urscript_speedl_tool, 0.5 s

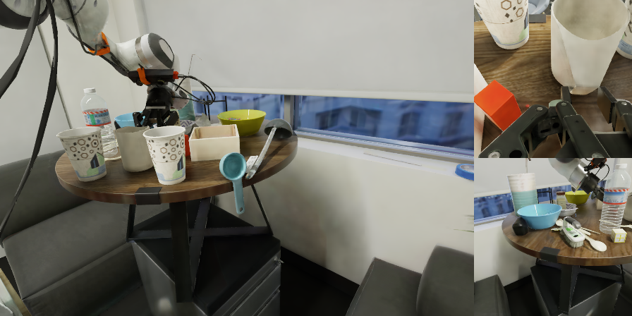R -256 190 657, -5 60 -80, -100 0 5, 34. Camera 246, -2 37 93, 100 5 0

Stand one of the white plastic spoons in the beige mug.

speedl(in_tool([0.122, 0.073, -0.191, 0.73, -0.46, -1.09]), a=5)
rq_move(183)
